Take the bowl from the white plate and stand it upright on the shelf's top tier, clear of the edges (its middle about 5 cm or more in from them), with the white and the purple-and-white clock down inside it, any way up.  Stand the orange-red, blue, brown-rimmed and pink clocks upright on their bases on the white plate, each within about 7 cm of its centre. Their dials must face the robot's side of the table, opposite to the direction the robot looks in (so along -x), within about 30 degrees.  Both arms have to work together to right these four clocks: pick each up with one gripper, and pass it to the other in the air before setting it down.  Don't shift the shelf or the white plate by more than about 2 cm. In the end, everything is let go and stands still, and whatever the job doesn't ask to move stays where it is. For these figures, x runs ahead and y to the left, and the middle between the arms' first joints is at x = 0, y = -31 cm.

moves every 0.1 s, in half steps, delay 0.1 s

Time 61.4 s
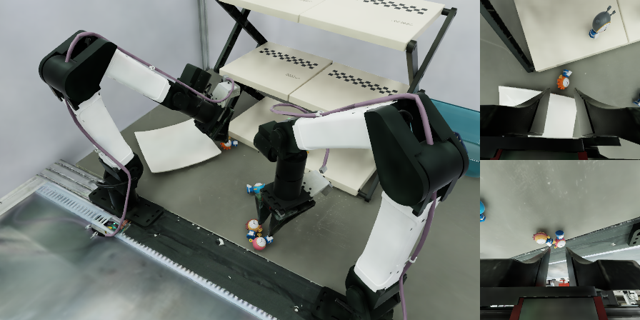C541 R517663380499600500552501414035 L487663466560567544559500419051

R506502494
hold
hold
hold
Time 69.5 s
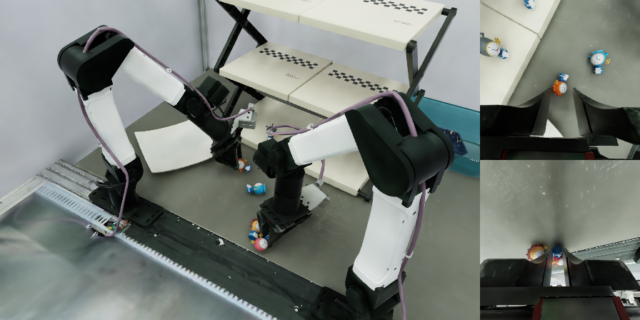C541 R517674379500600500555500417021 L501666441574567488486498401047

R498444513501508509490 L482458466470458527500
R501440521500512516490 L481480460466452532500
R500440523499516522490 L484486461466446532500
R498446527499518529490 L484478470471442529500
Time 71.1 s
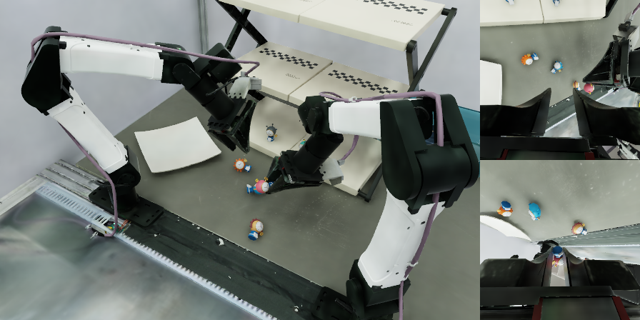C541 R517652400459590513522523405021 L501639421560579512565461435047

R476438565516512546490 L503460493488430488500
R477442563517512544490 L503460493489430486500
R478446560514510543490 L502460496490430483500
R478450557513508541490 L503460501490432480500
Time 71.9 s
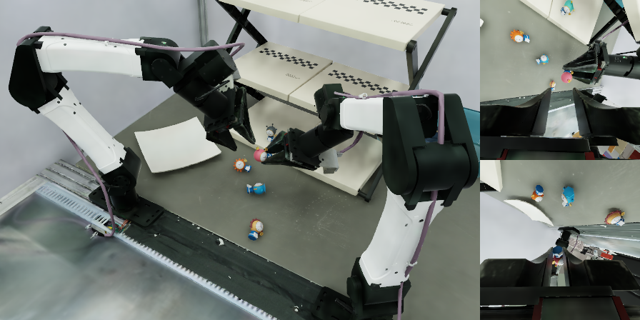C541 R515641414439574528503537407021 L503628411560575528580444478047

R485464537511502526490 L501478518500458484500
R487470529509500523490 L502482522504468488500
R490476522507500519490 L500486523507474491500
R491482517505498516490 L500490523509480495500
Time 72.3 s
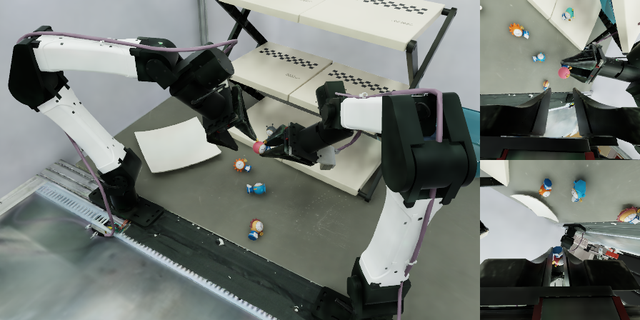C541 R514639417435570531499540408021 L503626410560573533579439490047

R492484514504498514490 L499492522509484495500
R491486512505498513490 L501492521510486497500
R493484511505498513490 L501492521510488497500
R494486510504498511490 L501494518510490497500
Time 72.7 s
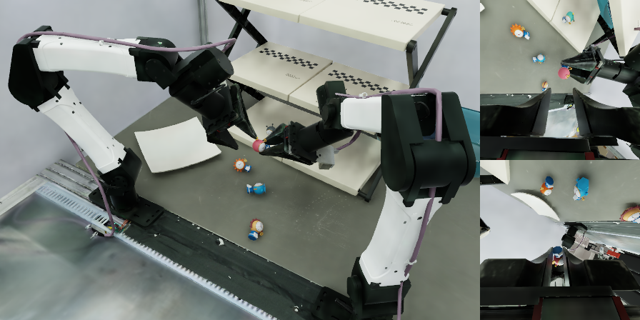C541 R514638418434568531498540408021 L503625411560572536578438493047

R497492507502498508490 L500496516508492498500
R497496502 L500496512506494499500
L500498507
hold
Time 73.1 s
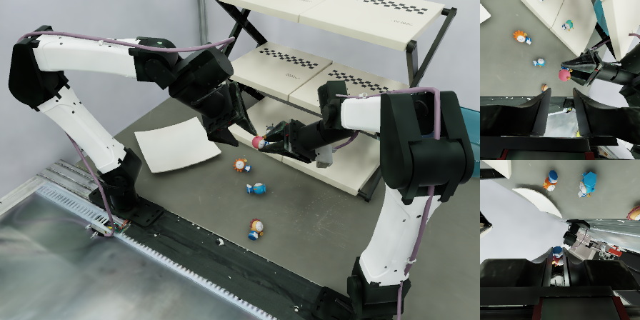C541 R513637419430564532497541409021 L503625413559570540578438494047

hold
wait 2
L515512505499502498500
L527524510500502496500
L527524510
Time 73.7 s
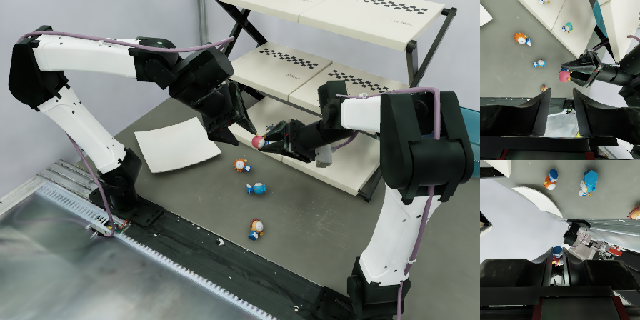C541 R513636419430564532497541409021 L503624413559569542577437494047

L529538510501504497500
L526546508503504501500
L526548508501506502500
L519542505501506502500
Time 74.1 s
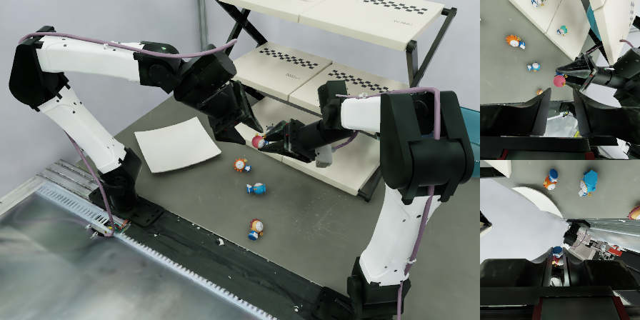C541 R513636419430564532497541409021 L507625415562566543574433494047

L517536506501506502500
L515536502499506503500
L515538502500506504500
L514542503500506504500
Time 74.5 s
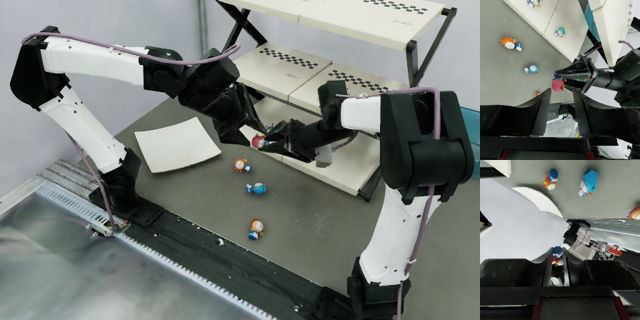C541 R513636419430564532497541409021 L510627416564564544573432494047

L511542503500506507500
L510540506499506505500
L508536502499506505500
L505534501499506505500
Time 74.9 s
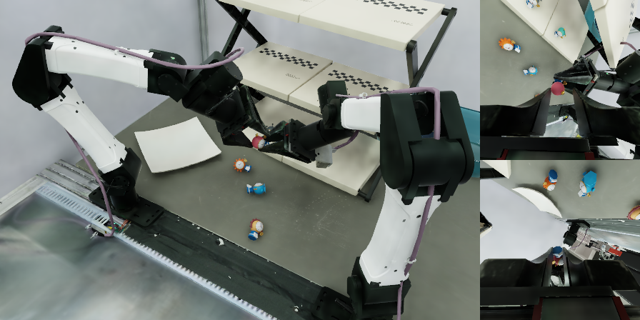C541 R513637419430564532497541409021 L511628417564563544573432493047

L503530498499506505500
L503530498499506505500
L503530498497506507500
L503530498497506507500
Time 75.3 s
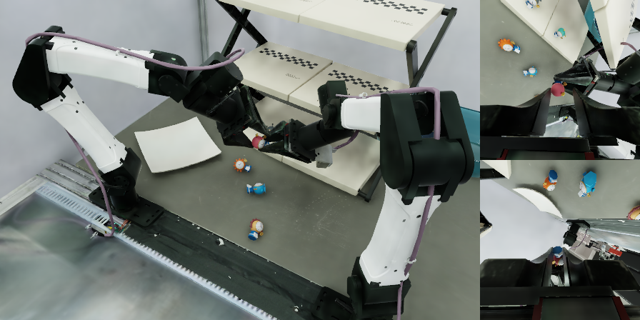C541 R513637419431565532497541409021 L511629417564563544572431493047

L501528497497506507465
L498520497499504505465
L498508497499504503474
L499502498500502500484
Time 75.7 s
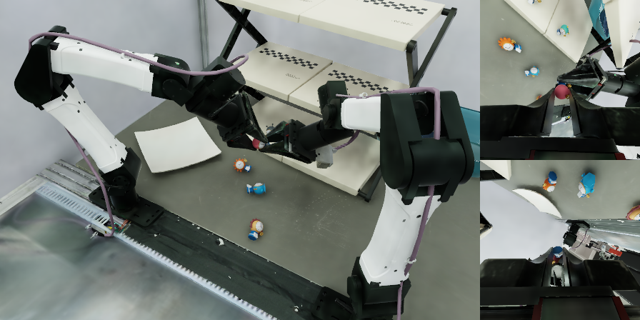C541 R514637419431565532496541409021 L512632417563565542574433492029

L499502498500500500484
L499502498500500500484
R498496501
R498496501
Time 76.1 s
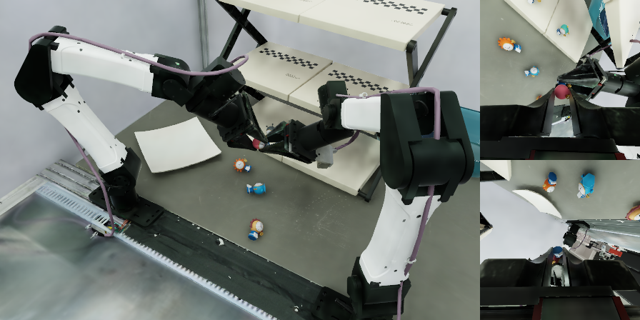C541 R514637419431565532496541409021 L512632417563565542574433492029

R498496501
R498496501
R498496501
R498496501
R498496501
R498496501
R498496501
R498496501
R498496501
R498496501
R498496501
hold
R498496501
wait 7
R498498501501500502517
R498498501501500502517
R500498500500500500516
R500504493
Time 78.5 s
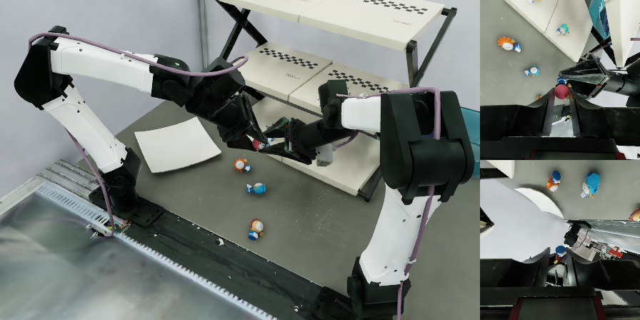C541 R514636420431564534496543410036 L512632417564565542574433492029

R500504493
R500504493
R503506493
R519492484493500497500 L483484491501500502490
R532480476495500496500 L466470483502502503490
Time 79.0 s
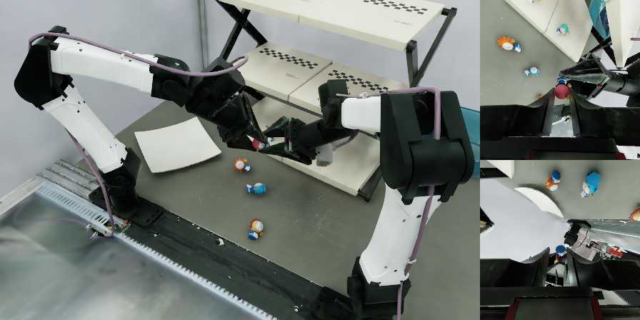C541 R514636420430564533496542409037 L512633417563565542574433492029

R534484463494496483500 L440464485508506516490
R533494454495492468500 L423456492513510525490
R521524450491488454500 L422456507518514534490
R516558444487486443500 L423466516521518539490
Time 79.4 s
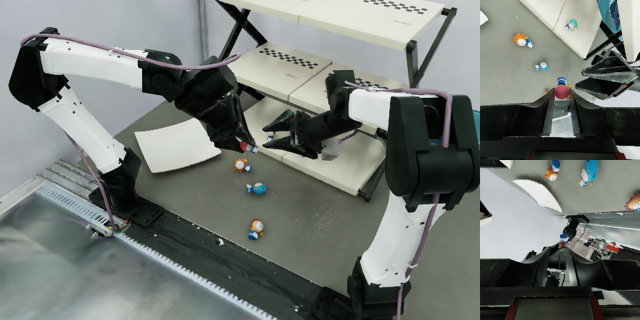C541 R516629416430565531500543410038 L503631414558570541580441489029

R513578443485486437500 L421480519522522545490
R511584444488486433500 L417488522520526549490
R517580450493486430500 L418486526518526550490
R522576454497486429500 L419486525515528549490
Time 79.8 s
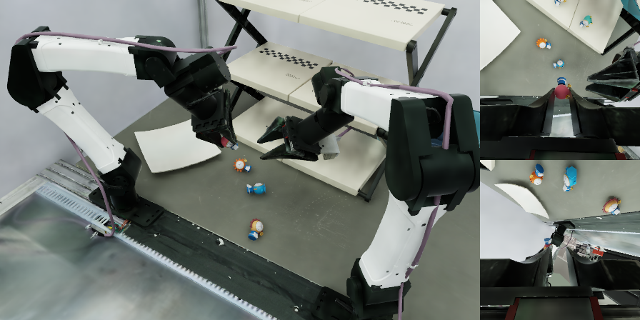C541 R513633409442578522517538409038 L492630416546578542589460477029

R525572460501484427500 L420488522511530549490
R529570462504484428500 L420492518507534551490
R530568464508484428500 L422494521503534552490
R532570464508484428500 L425496522500536551490
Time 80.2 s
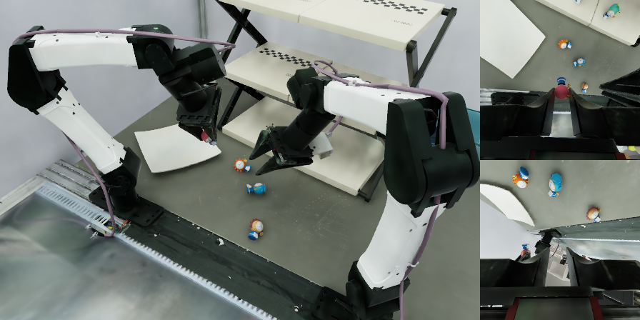C541 R510638402459589518536534413038 L480630421530585543593484466029

R536568467511484428500 L429502526495538550490
R540566469513484429500 L431504529492538549490
R542566473516482430500 L437508535486540546490
R544566472518482429500 L442510539483542545490
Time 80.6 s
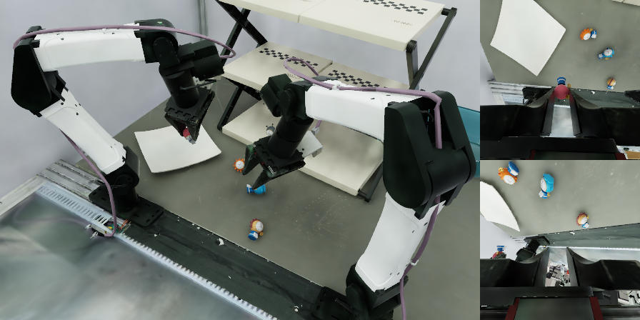C541 R507642396477595520552530420038 L469632426512591539589507455029

R545570471520482428500 L446516546478544541490
R549574469520482425500 L449520551474548539490
R554576470521482427500 L452526557470548532490
R556576473523482426500 L456534559466550529490
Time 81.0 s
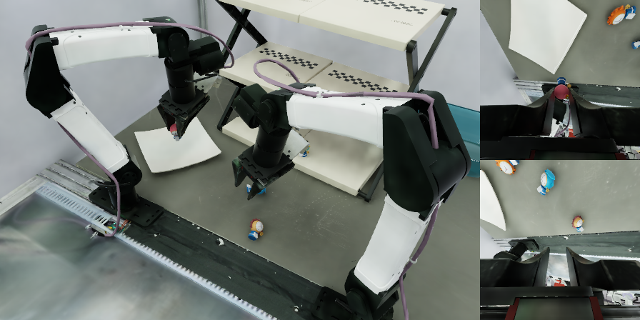C541 R503645391491596528567527431038 L460635434496596529580521443029

R562568486518490436500 L473528544471542517490
R561566489521490438500 L479532547469544511490
R559562490524488439500 L480534552469542507490
R559558490523488442500 L483532550473536505490
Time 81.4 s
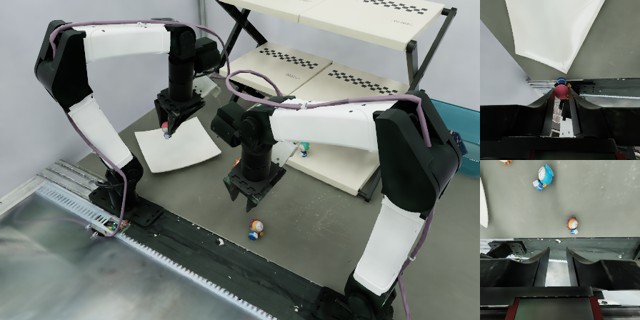C541 R503650386503593535577520440038 L453640442486598516567521429029

R550554491526486442500 L480536556469538500490
R552552497530486445500 L483536561467540496490
R554550500528488446500 L484530559472534491490
R553548499531488447500 L487534564472534489490
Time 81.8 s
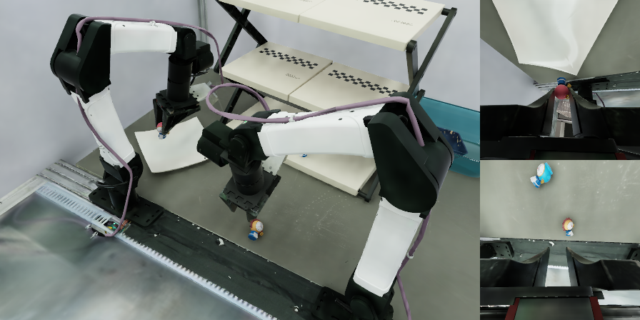C541 R502653382511590543585514449038 L447647450482598502558512419029

R550544502532488448500 L493530567475534482490
R551540504531490451500 L497524565482530481490
R551536507529492455500 L501530553486526480490
R552530513529496459500 L506530538491522482490
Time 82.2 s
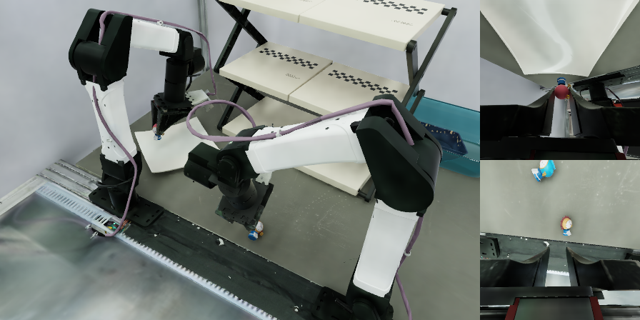C541 R501657379516585551590508458038 L443654457483598490549499413029

R553528515529496462500 L511528531494518483490
R553528515527496463500 L511528526495512484490
R553526515525498464500 L509524518495508487490
R553524515523500465500 L509522511496506489490
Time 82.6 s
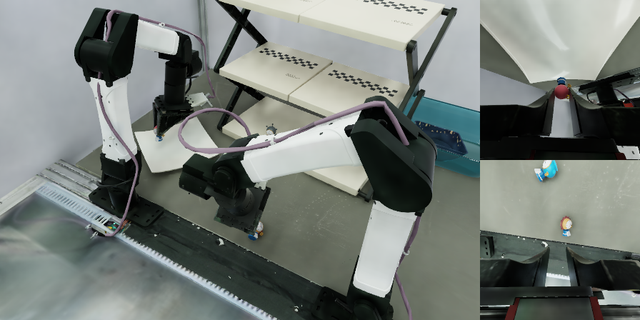C541 R501658378518581556592506462038 L442658461486598489543496410029

R553524515522500466500 L508522505495504491490
R553522515522500466500 L508524502495504491490
R553524515522498466500 L507524500495502491490
R553522515523498465500 L507524500495502491490
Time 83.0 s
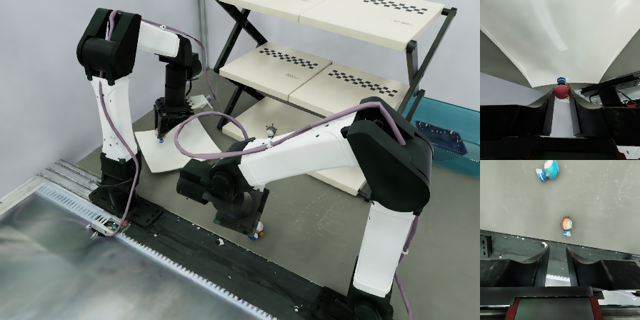C541 R501659378518580558593505463038 L443660462487598489541495409029

R555522514522498466500 L507518500495502491490
R554520517520500467500 L507514500496502493490
R554520517519502470500 L508510498496500493490
R555518518519502470500 L506506499496500493490
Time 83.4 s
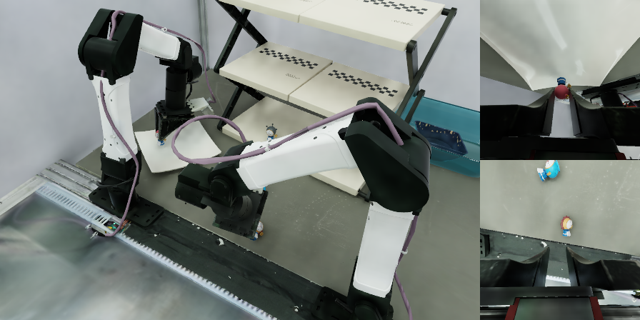C541 R500659377519578559593505465038 L443663463487599489541495409029

R554518517519502470500 L507504496496500493490
R548514518519502473500 L507504496494500494490
R533500520518500480500 L507504496494500494490
R521488520518500487500 L505504497494500494490
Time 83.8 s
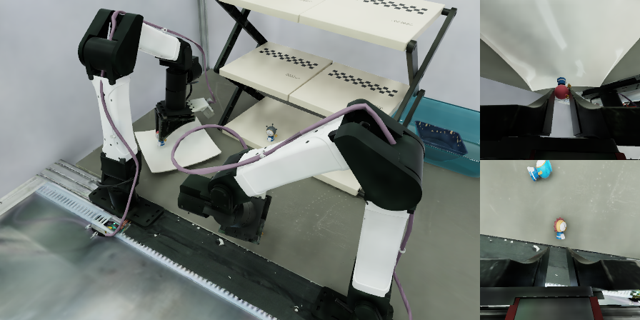C541 R505663377525576561593498464038 L443663463488599489541495409029

R515484517514500492500 L503502498497500495490
R511488514510500494500
R510492508507500496500
R505494504
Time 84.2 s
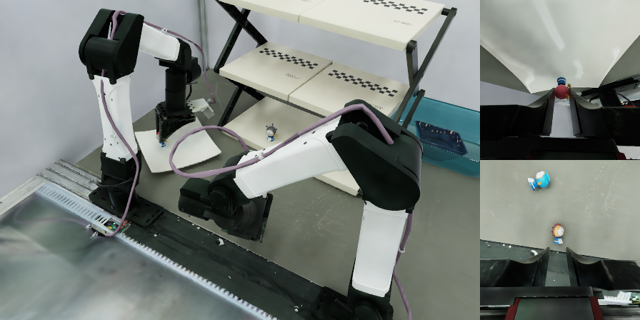C541 R506662379528571565593496464038 L443664462490599487541492409029

R503496501
hold
hold
hold
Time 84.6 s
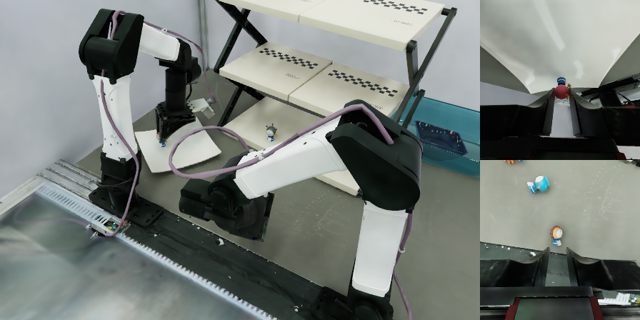C541 R507662380529569566593495464038 L443664462490599487541492409029

hold
hold
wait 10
R500518504497500502505 L500504500499502503490
R501532509495502503505 L500510500
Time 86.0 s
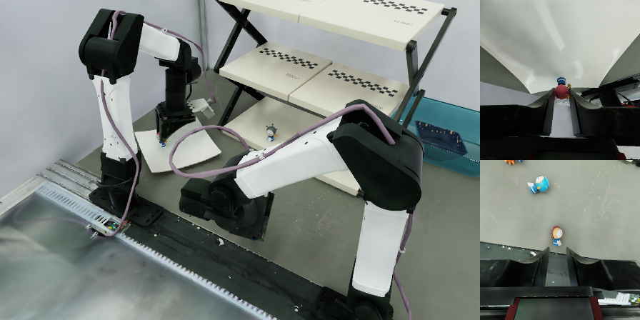C541 R507661380529569566593496464038 L443664462490599487541492409029

R502534511 L500510500
R503540510494500501500 L502514499499504503490
R506542510493500500500 L502518499499506503490
R508546509493498500500 L502520499498506504490
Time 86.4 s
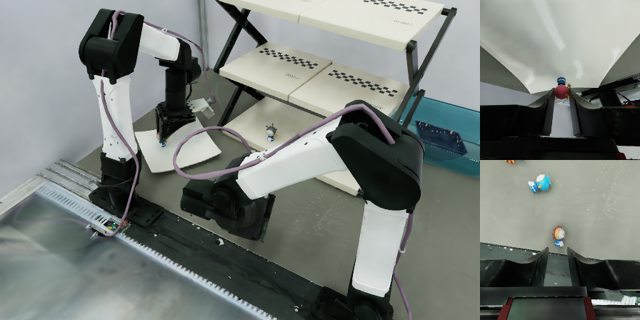C541 R506663381527570566593499463042 L444664462490599487541492409029

R507540508493498497500 L501520497498506504490
R508540505493498497500 L500520496498506504490
R504538507493498497500 L500522496496506505490
R507540508493500497500 L500524496497506507490
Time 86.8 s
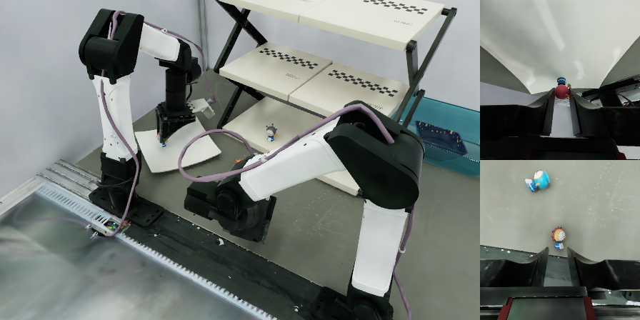C541 R507666381526571565593500463042 L444664462491599487540492409029

R510538506492500495500 L498522497497506507490
R509536504494498494500 L498524497497504507490
R508536502494498494500 L500524496496504505490
R510532501494498494500 L500524496496504505490
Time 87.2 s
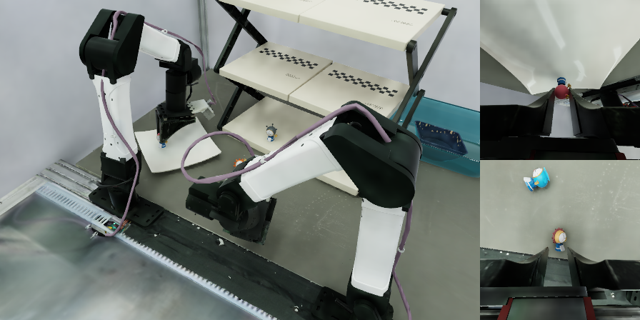C541 R507668382525572565593501462042 L443665463490599488540492409029

R510530501493498492500 L500522496496504505490
R512526500493498492500 L500520493496504505490
R510524501494498494500 L500520493496504505490
R509524499496498493500 L500518493496504505490
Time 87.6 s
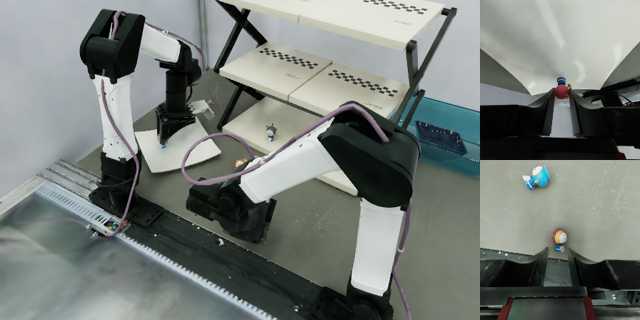C541 R507669382525572565593501463042 L443665463490599487540492409029

R509524499496498493500 L500516496498504504490
R511522498496498493466 L499510498499502503524
R507514500495500496466 L498504501501502502524
R503504501497500499475 L499502503500500500521
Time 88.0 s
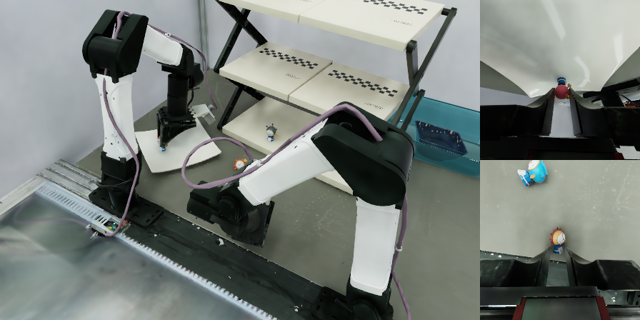C541 R508672382527572564593498464027 L443667462488598486539492408040

R500502500500500500487
R500502500500502500487
R500502500498502501487
hold
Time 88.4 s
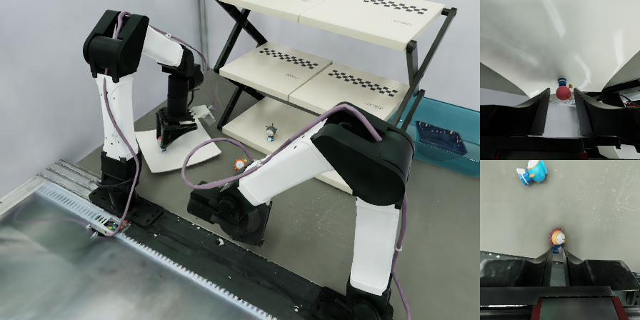C541 R508672382527573563593497464022 L443668462487598486538492408051

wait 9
R496478498500500500490 L501476495
R493456492501498502490 L502454485
R489434502505484501490 L513424464502492496500
R483412510510472501490 L525402445504484491500
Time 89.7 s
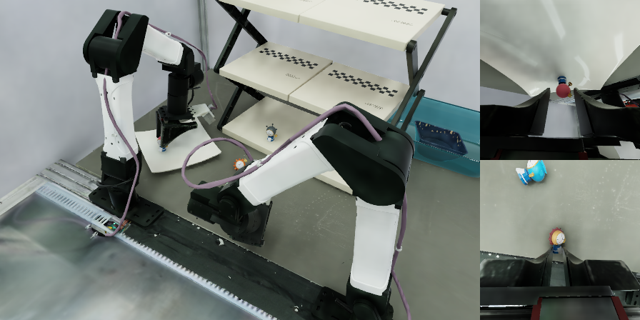C541 R509672382527573563593496464022 L443666462487598485538491408051

R476408526517462501490 L541404429506474483500
R478418534522458498490 L552422420501464478500
R485442533523462496490 L547452423498462480500
R492454537525464492490 L553466422492458479500
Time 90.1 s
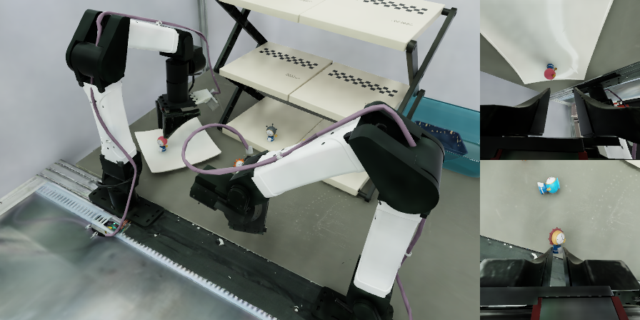C541 R506662384516571568598498479022 L449653454494599490543493410051

R493452544531466489490 L559468423491456477500
R492446545531470493490 L553474429491460477500
R488438549537472492490 L556472427488458477500
R489434551542472491490 L561472426484456477500
